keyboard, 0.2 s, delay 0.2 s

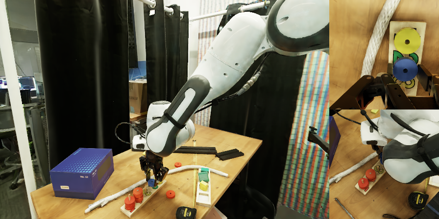R -60 451 577, -10 99 7, 80 12 -59, 36. Camera 495, 0 24 97, 100 2 0

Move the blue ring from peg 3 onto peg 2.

> d2 f2 s2 x11
